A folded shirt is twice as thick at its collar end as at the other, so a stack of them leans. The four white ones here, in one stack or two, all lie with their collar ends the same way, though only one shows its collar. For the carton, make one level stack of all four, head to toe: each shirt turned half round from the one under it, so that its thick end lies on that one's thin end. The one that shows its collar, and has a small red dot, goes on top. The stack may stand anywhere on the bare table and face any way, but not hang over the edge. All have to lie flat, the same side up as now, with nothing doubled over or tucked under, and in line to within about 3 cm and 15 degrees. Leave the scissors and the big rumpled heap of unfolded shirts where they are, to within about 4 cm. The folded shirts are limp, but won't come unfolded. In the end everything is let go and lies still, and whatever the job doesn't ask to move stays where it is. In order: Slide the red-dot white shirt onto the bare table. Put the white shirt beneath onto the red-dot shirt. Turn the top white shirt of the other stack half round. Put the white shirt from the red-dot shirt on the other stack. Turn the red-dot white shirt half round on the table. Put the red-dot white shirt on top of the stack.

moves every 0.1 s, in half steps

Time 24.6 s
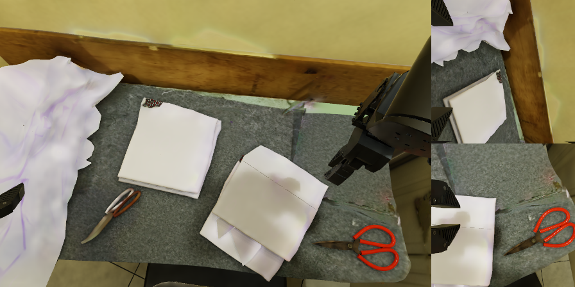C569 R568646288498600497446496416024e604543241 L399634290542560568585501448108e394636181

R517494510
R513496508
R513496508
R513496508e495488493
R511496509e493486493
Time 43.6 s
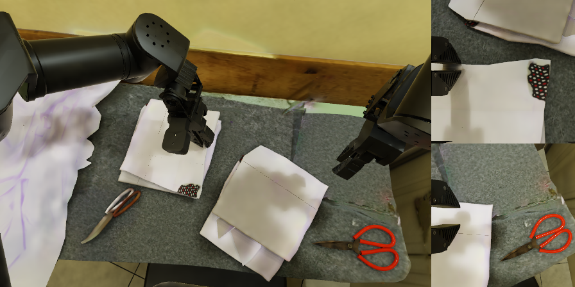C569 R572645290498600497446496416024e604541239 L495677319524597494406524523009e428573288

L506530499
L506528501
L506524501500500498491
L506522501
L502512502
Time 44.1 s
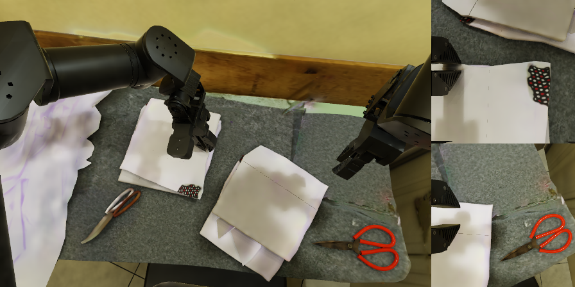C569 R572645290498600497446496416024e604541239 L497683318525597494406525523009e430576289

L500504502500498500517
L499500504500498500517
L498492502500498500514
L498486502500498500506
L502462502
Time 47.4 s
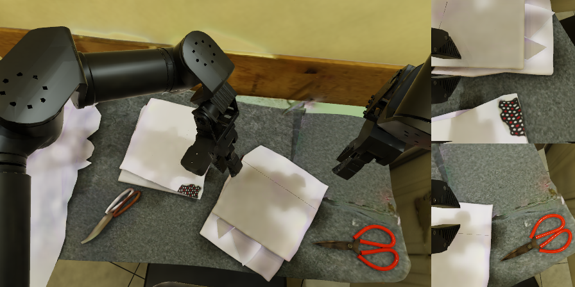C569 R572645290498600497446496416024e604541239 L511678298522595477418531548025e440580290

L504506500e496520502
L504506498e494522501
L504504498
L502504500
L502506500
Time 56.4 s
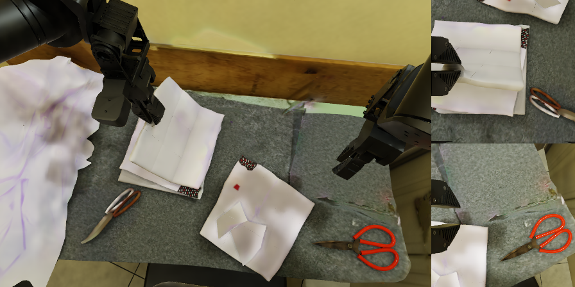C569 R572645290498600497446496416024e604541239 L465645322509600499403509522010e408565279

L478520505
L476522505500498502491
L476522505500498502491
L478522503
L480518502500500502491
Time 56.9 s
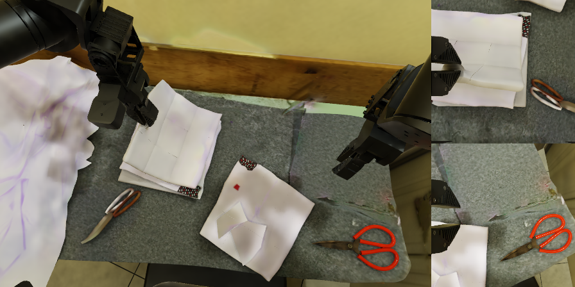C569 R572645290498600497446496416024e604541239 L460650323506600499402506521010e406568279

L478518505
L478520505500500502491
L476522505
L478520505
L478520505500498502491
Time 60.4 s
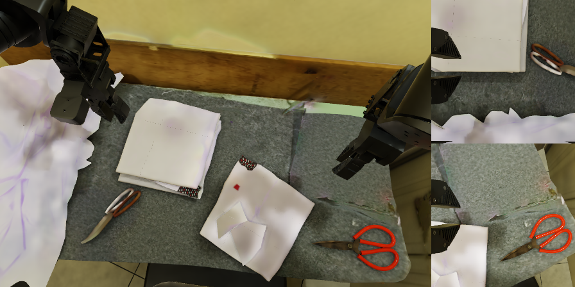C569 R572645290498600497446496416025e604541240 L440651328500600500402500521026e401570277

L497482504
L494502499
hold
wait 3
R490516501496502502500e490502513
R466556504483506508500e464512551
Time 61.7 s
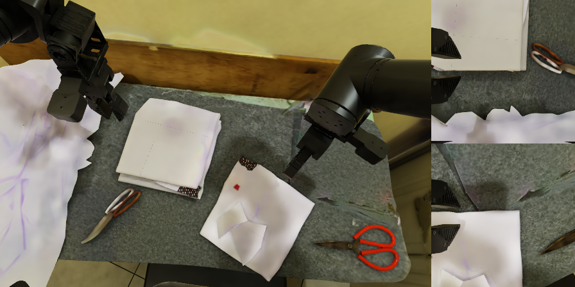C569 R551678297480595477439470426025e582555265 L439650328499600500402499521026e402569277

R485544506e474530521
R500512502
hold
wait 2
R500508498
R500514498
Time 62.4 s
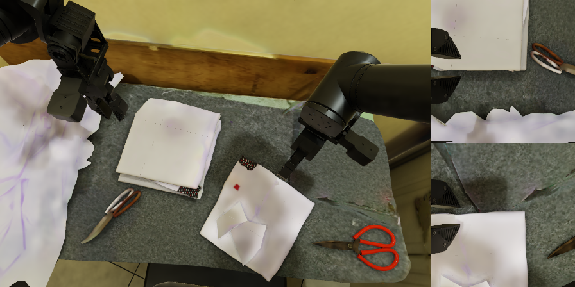C569 R550683297480595477439469427025e580559267 L439650328499600500402499521026e402569277

R498516496502498500500
R498516496
R495514495e514520502
R495514495e516522502
R494514497
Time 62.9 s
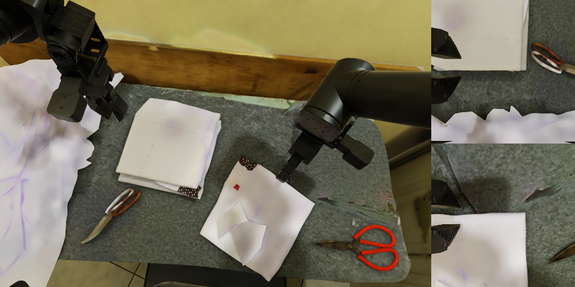C569 R549686297481595477439470427025e581562268 L439650328499600500402499521026e402569277

R496514499
R498514500502498500500
R496514500
R494512497
R494512497e510518501
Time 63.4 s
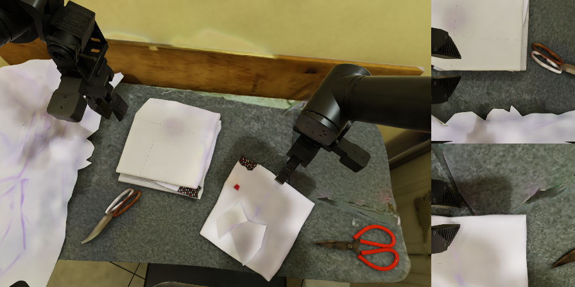C569 R549690296481596478440471426025e582564268 L439650328499600500402499521026e402569277

R494510497e512520501
R496510499
R496510499
R500500500
hold
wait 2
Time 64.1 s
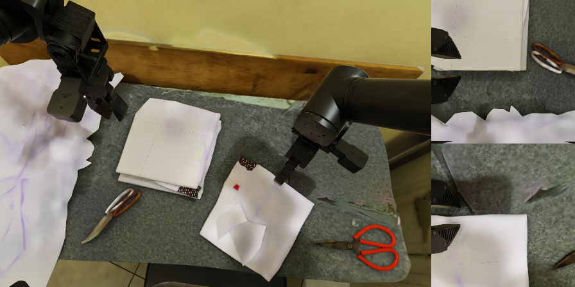C569 R549691296481596478440471426025e583566268 L439650328499600500402499521026e402569277

R498498498500500500490
R498496496500500500490
R498494496500500500477
R498494498500500500481
R500496500502500498489
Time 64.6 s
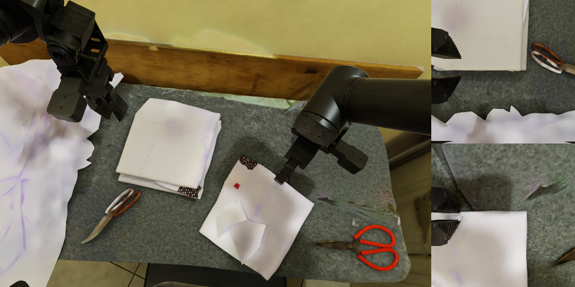C569 R548690295481596477440471426009e583566268 L439650328499600500402499521026e402569277

R500498500502500498491
R498498500500500500491
R498498500500500500491
hold
hold
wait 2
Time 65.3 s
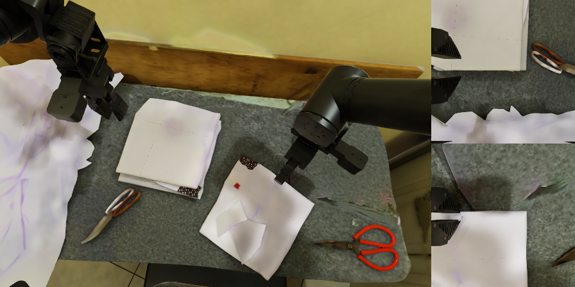C569 R548690295482596478440471426009e583564268 L439650328499600500402499521026e402569277

R503454508504500498491
R508410513507500493491
R509388527513500492491
R512390529515500490491
R516392532515502490491
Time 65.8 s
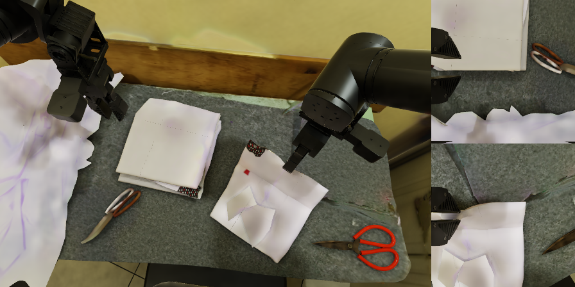C569 R551668299488598485437481424009e583551262 L439650328499600500402499521026e402569277

R517394536515504490491
R519398542517510488491
R520400548516514486491
R523424552513522488491
R523450554509532493491e486496504
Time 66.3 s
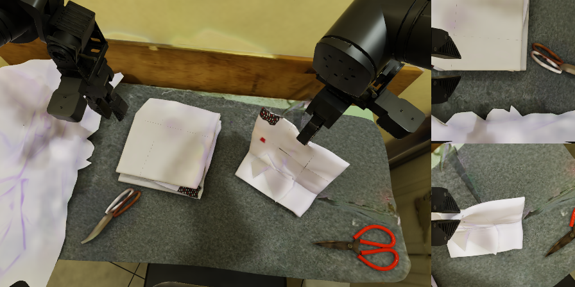C569 R556646310497600498426496433009e579539256 L439650328499600500402499521026e402569277

R523476537505532495491e493510511
R511490523502524498491
R510496515500518498491
R512498513502516498491
R512498513502520498491
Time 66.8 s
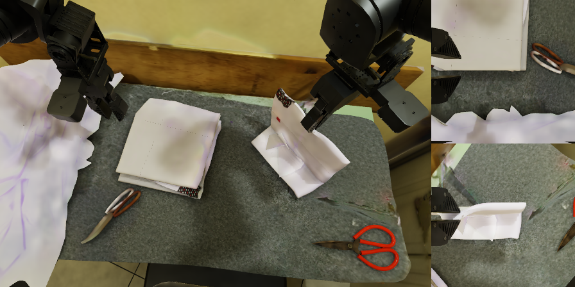C569 R558643315499600500414499449009e576540258 L439650328499600500402499521026e402569277

R512498513500524498491
R512498515500524498491
R511502509500514498491
R508502503
R504502500
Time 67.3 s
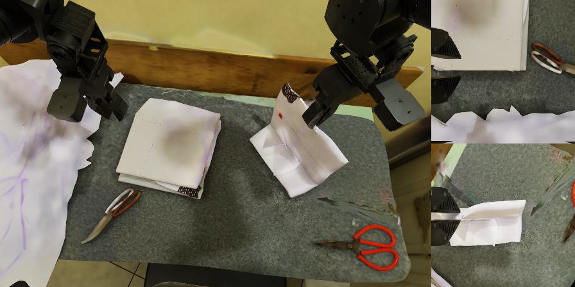C569 R559642317500600500409500460009e574540259 L439650328499600500402499521026e402569277

R504502500
R504502500
R504502500
hold
hold
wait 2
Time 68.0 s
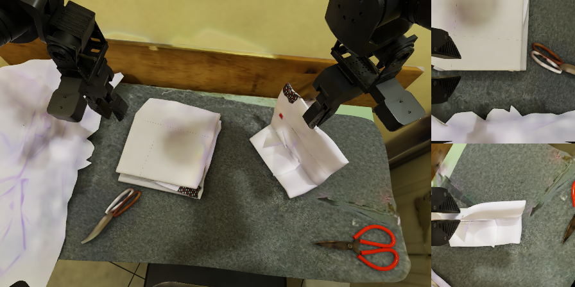C569 R559642317500600500408500460009e573540259 L439650328499600500402499521026e402569277

R502504500500514500491
R502506500500530500491
R506500503502550498491
R509496507502564498491
R517494508501576496491e480476486
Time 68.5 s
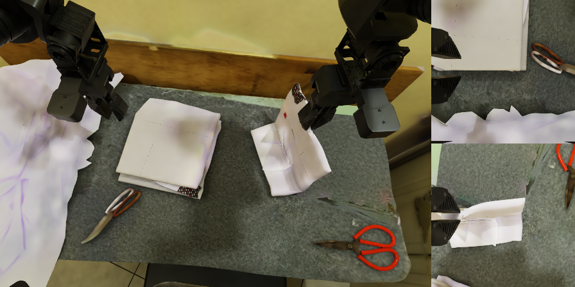C569 R558643316498600500400498499009e568538258 L439650328499600500402499521026e402569277

R521496505501584496491e483472480
R514498498500590498491
R518498496500590496491
R518496496500588496491e496462464
R509496493498586498491e505464463
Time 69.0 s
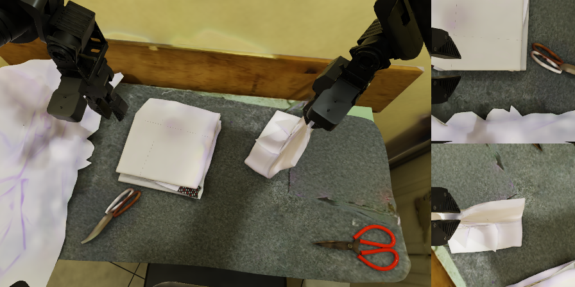C569 R560643317501600501430500572009e564530252 L439650328499600500402499521026e402569277

R499496492498584502491
R495498493500582502491
R499498494500572498491e499480476
R493498493500560500491e504486483
R486498486500548502491
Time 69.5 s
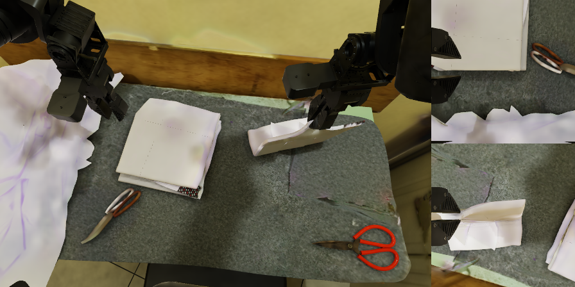C569 R560643316500600500491500600009e563524246 L439650328499600500402499521026e402569277

R489498475500540500491
R487502459500536500491e509482475
R483506448500536500491e521482471
R476520440500526502491
R476530438500516502491
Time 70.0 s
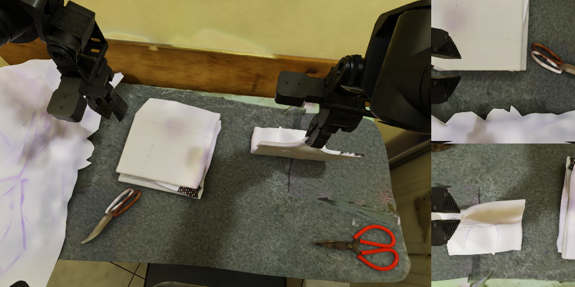C569 R557647305501600501522499598009e564521241 L439650328499600500402499521026e402569277

R482536434498514500491e531498488
R489520459500508500491e544504495
R481526460502502504491
R482538452504502501491
R482544438502502500491e539512503
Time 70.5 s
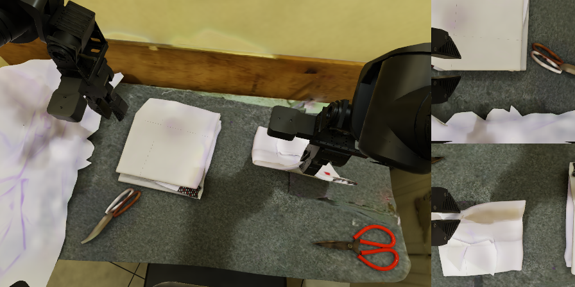C569 R555655293502600504528496596009e570521240 L439650328499600500402499521026e402569277

R487528459e551516506
R483538462502498502491
R483552464506498499491
R483564448502500500491e530536535
R487542463e537534526
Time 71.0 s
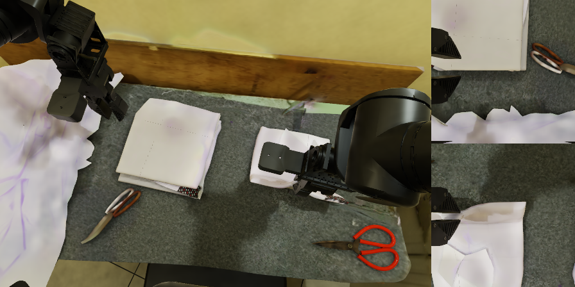C569 R553666284504600508528491596009e577527245 L439650328499600500402499521026e402569277

R485544464502498502491
R486554466508498499491
R485566447504500500491
R491544463e520542532
R494548470e525552535
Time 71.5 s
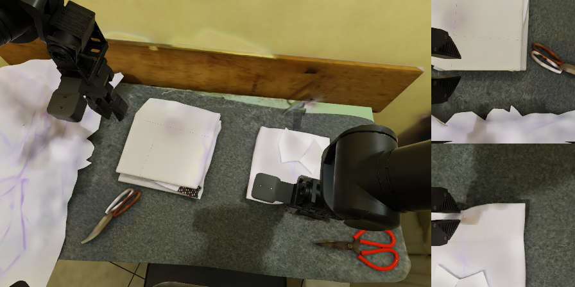C569 R552678277505599513528486595009e581536253 L439650328499600500402499521026e402569277

R489560479
R489572473500500500491
R495550478
R498520484498500500517e520530512
R500502498500500500517e526516499
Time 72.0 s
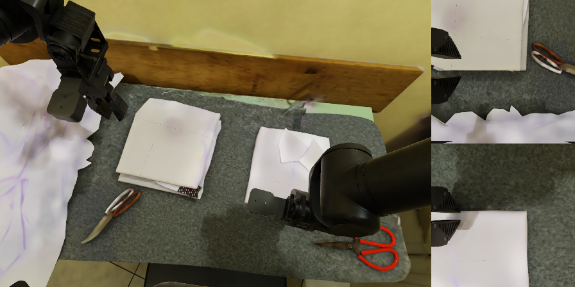C569 R551689273505599513528486595015e583546260 L439650328499600500402499521026e402569277

R494492501500500502514
R494484503500500502506
R496458499
R496438497
R514420500498498502500
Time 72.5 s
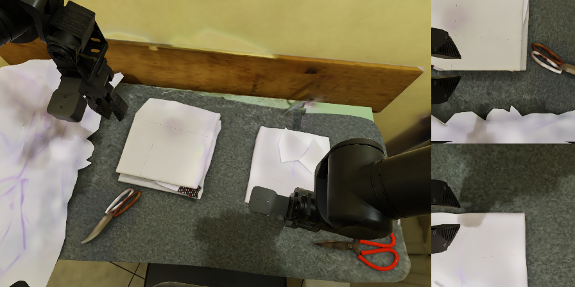C569 R551680271504599511528488595024e587541253 L439650328499600500402499521026e402569277

R537410504494498503500
R558410511496502502500
R566414512496502502500
R572422511496502502500
R574426515496502502500
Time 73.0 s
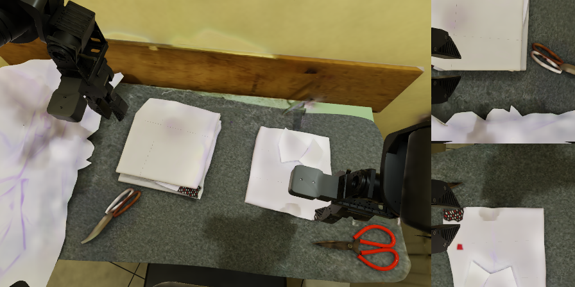C569 R566660271502600503527496596024e600530229 L439650328499600500402499521026e402569277

R578434514496502502500
R583438520498502502500
R566456514
R544474513
R527484507
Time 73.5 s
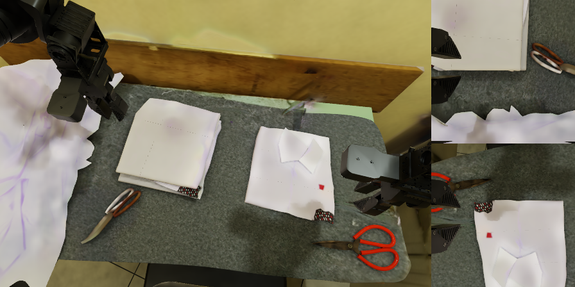C569 R582649273501600501527499596024e608530212 L439650328499600500402499521026e402569277

R521486507
R517490506500502502500
R515492506
R513492504
R511492505
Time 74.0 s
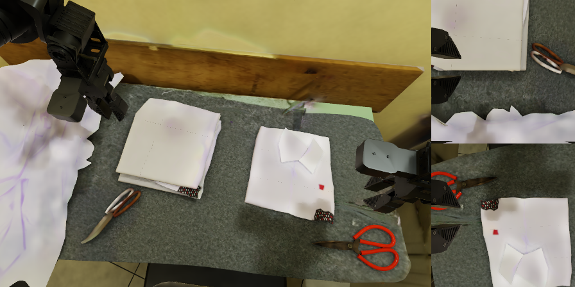C569 R586647274501600500528500596024e609531209 L439650328499600500402499521026e402569277

R511492505
R511492505
R504496503
hold
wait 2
L514504500e506500503
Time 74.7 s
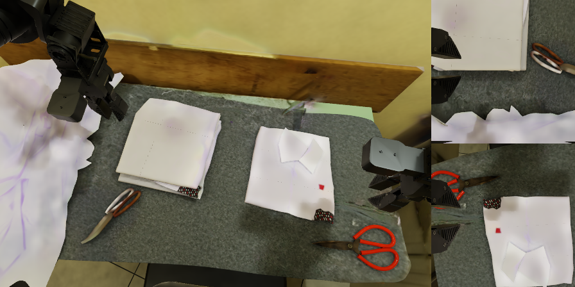C569 R588646274501600500528499596024e610531208 L439650328499600500402499521026e403569278

L553516502500500496500e522500513
L607532499499500490500e546502527
L652548493496502486500e569504536
L681562484496502484500e586510542
L700572471498502482500e595514539
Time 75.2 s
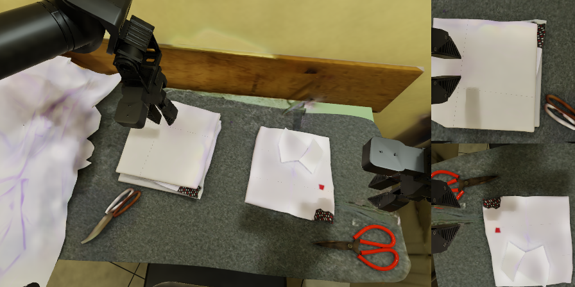C569 R588646275501600501528499596024e610531208 L474660327512599500403512520026e417570284

L706578452498504480500e601520534
L700578439496504480500e604524527
L679572431496504482500e597528520
L649562433498504484500e582526512
L616548441499504488500e563520506
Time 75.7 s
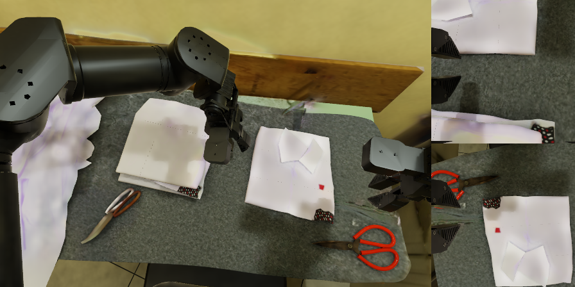C569 R588646275501600501528499596024e610531208 L520677314529596498407528522026e439575290

L568530459499502492500e541514503
L526514481e516506500
L503504496
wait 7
L500502500
L500504500
